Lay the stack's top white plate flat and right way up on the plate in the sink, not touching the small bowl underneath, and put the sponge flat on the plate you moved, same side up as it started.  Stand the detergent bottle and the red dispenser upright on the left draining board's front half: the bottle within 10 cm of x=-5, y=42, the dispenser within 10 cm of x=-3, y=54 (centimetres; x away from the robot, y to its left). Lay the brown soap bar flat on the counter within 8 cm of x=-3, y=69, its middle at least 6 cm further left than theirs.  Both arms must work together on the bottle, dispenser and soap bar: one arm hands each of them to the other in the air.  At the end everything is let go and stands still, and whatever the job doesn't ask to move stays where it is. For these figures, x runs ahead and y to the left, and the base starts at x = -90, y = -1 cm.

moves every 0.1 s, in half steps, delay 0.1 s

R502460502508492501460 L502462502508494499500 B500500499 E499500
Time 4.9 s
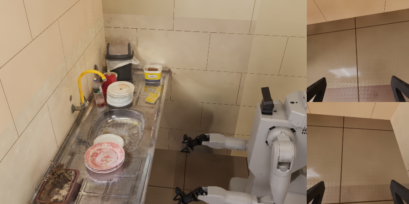C534 R558942732423560523518487597089e705912697 L532941588421561505518516597089e683913569 E500516

R509428503516484501460 L504420501516488499500
R512392510525476506460 L503384508521484502500
R515388514527476505467 L504374509521484502500
R519390513527476503483 L504374511519486503500
R516392509527474501495 L504372509517488503500
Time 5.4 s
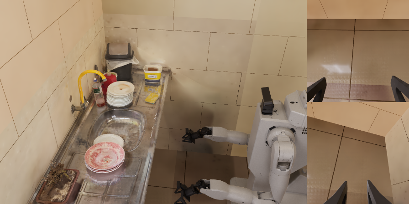C534 R559916734418553520503468595021e709908714 L535919590422562505507501600089e682913575 E500516

R516388507527474501500 L505374507514490501500e433476309
R514386510529474503500 L509364494509490496500e414464270
R512382510529474505500 L516340489507488495500e395452277
R512378508529474503500 L522318496507490495500e381444302
R509422506519484503500 L519344507505496495500e393444334
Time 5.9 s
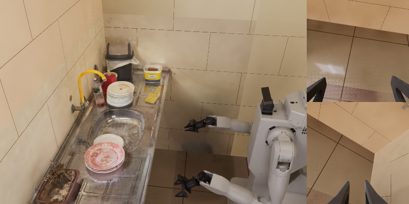C534 R562893735414548514486450586021e712899735 L534904590420560505500492600089e675911563 E500516

R507418507519482503500 L523336506501496494500e408434382
R511406502523478502500 L525332502500500500500e430424417
R509430504516484499500 L517366503498500498500e459422454
R508412509519484503500e515408536 L504378499497504509500
R506450501510490500500e517430505 L500436498496500501500
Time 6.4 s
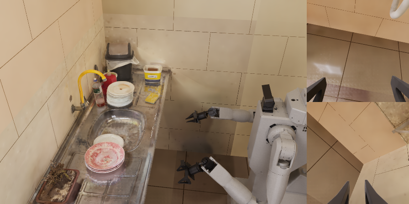C534 R563872736410543509476435572021e713883752 L537874591420559505498489599089e662900546 E500516

R508480497504494497500 L504466501497498492500
R509450503510490498500 L507438503498500500500
R508460501508490499500 L504442501497498496500
R509426506516486501500 L505414503499502504500
R507444505510490500500 L504434501498500500500
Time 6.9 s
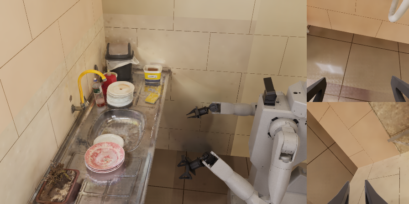C534 R564860735409541504471428563021e716865755 L539863592420560504498491600089e664886546 E500516

R507474503504494497500 L502456500497498494500
R507448505510490500500 L504434501498500500500
R509460503508490499500 L505442503497498494500
R511428506516484499500 L504416501499502504500
R509446504512490498500 L504434501498500500500
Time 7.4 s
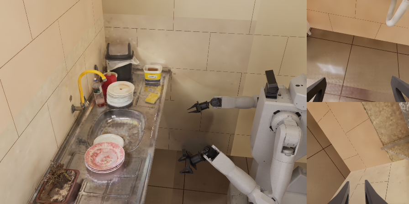C534 R565848736408540499466423554021e719848760 L539852593420560504498491600089e665874547 E500516

R505474505506496497500 L502456502495498495500
R507446503510490500500 L505436503498500500500
R510462498508490499500 L505444503498500498500
R509478503506494497500 L502456500497498496500
R507444505510490500500 L504434499498500500500
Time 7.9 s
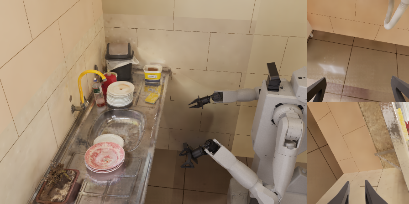C534 R566839737408539497464418545021e721832764 L540842593421561503498493600089e666863547 E500516

R509456503508490499500 L505442503497500496500
R511430506516486499500 L507416503499502504500
R507446505512490500500 L504434501498500500500
R507474505506496497500 L502456500497498496500
R507446505510490498500 L504434501498500500500
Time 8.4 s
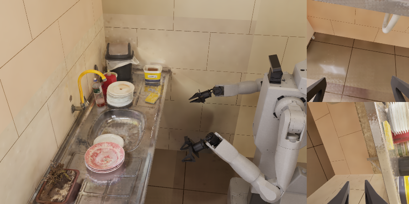C534 R567826738408538493462414533021e722815767 L541830594421561502498494600089e667851548 E500516

R510460500508490499500 L505444503497498496500
R511430506516484499500 L504416501499502504500
R507444507510490500500 L504434501498500500500
R505472507506496497500e508438497 L502458502497498494500
R507446503510490500500 L505436503498500500500
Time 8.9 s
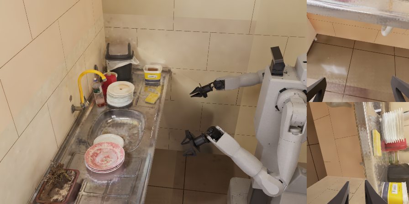C534 R567814738408538489461411522021e723797771 L542819594421561502498495600089e668839548 E500516

R510462498508490497500 L505442503497500494500
R511430504516486499500 L504414501499502504500
R507442507512490500500 L504434499498500502500
R505468505506494499500 L502456500495498495500
R509454503510490500500e506416509 L504438499496500501500e504432499
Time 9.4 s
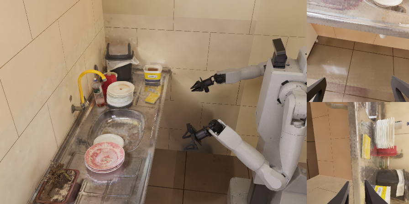C534 R568802739409538485461409510021e724781774 L543808596421561502499495600089e669828548 E500516

R511466496508490497500e506418501 L504442501495498493500e507424505
R512430508518486499500e505388515 L504412501498500502500e504418499
R503438508513490502500e503410504 L504432499498498498500e507418505
R503466508506496499500 L502456500494496491500e512420510
R509462503506492497500e505422495 L504446499495498495500e509420506
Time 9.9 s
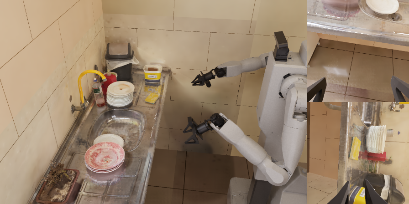C534 R569790739409537481462407497021e724763777 L544796596420561501498497600089e669816548 E500516

R510474500506492497500e506432491 L505454503496498491500e512420508
R507444507512490500500 L504432499498498498500e507418505
R503454508508494501500 L502444502495498495500e510420508
R505478503 L502466502497498492500e507440507
R501492506 L502480502497498494500e505458505
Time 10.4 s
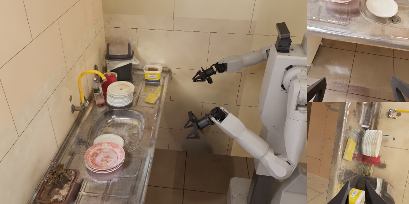C534 R570783739411539477463408489021e724751778 L545788596422562500498498600089e671806549 E500516

R506504501 L500486498
L500490500
R504506501 L500494498
R502504500 L500496498
R502504500 L500496498
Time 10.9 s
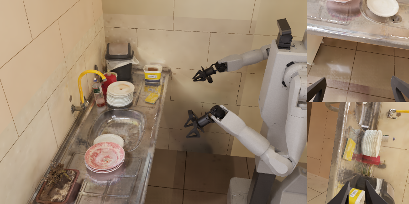C534 R571783739411539477462408489021e724748777 L545787596422563499497499600089e672801550 E500516

L500496500
L500496498
L500496500
L500496500
L500496500
L500496500
L500496500
B505500500
B510500500
B515500501
B518501501
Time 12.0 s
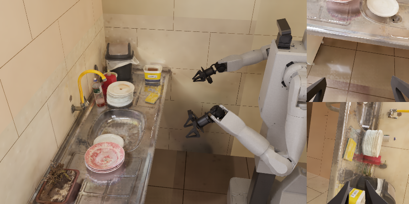C534 R570784739411540477462408489021e723748777 L544787597422563499497499600089e671801550 E500516

B519501501
B520501501
B520501501
B520501501
B520501501
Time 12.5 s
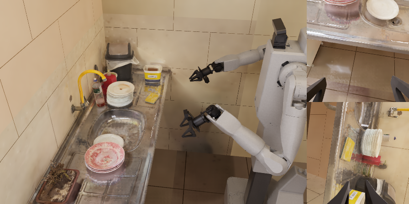C534 R564784740411540477462408489021e717748778 L538787598422563499497499600089e664801551 E500516

B519502501
B519502501
B519502501
B520502501
B520502501
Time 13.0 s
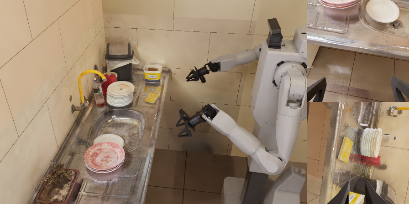C534 R558784741411540477462408489021e711748779 L533787598422563498497499600089e659801552 E500516

B520502502
B520501502
B519501501
B519501501
B519502501
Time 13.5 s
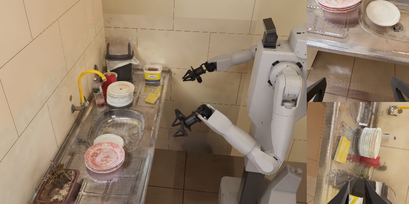C534 R552784741411540476462408489021e705748780 L527787598422563498497499600089e653801553 E500516

B520502502
B520502502
B520502502
B520501501
B520501501
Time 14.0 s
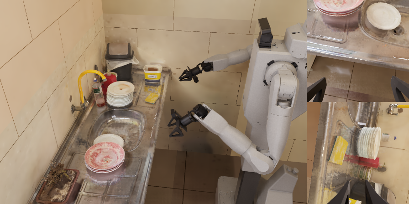C534 R545784741411540476462408489021e698748780 L521787598422563498497499600089e648801553 E500516

B520501501
B520502501
B519502501
B519502501
B519502502
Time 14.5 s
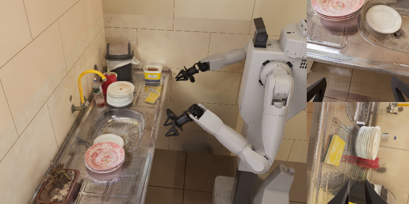C534 R539784742411540476462408489021e692748781 L515787599422563498496499600089e642801554 E500516

B520502502
B520502502
B520502501
B520501501
B519501501
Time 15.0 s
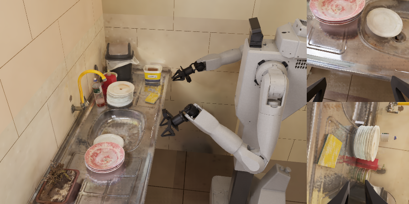C534 R532784742412540476462408489021e685748782 L509787599422563497496499600089e636801555 E500516

B519501501
B519502502
B520502502
B520502502
B520502501
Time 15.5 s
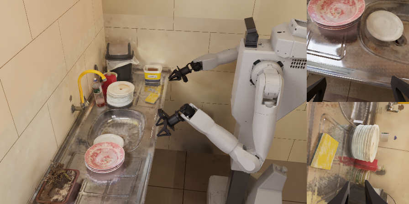C534 R526784742412540475462408489021e678748783 L502787599422563497496499600089e630801555 E500516

B520501501
B520501501
B520501501
B520502502
B520502502
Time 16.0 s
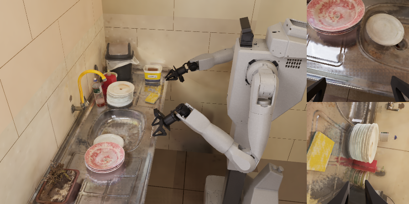C534 R520784743412540475462408489021e672748784 L497787600422563497495499600089e624801556 E500516

B519502502
B519502501
B519502501
B520502501
B520502501
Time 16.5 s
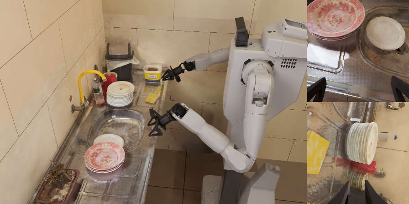C534 R513784743412540475462408488021e666748784 L491787600422563497495499600089e619801557 E500516

B520501501
B520501502
B520501502
B520502501
B520502501
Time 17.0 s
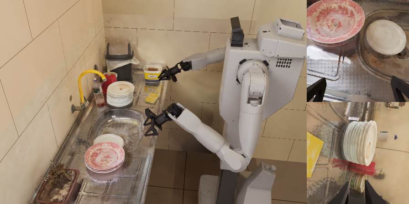C534 R507784743412540475462408488021e659748785 L485787600422563496495499600089e613801557 E500516

B519502501
B519502502
B519502502
B520502501
B520501501
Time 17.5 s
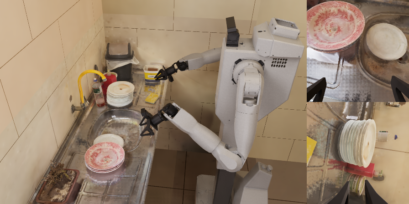C534 R501784743412540474462408488021e653748786 L479787600422563496494499600089e607801558 E500516

B520501501
B520501502
B520502502
B519502501
B519502501
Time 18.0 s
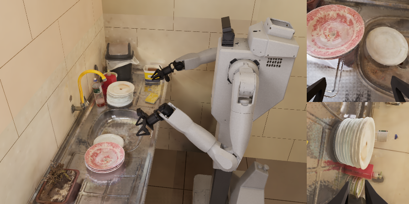C534 R494784744412540474462408488021e646748787 L473787600422563496494499600089e601801558 E500516

B519502501
B520502501
B520502502
B520501502
B520501502
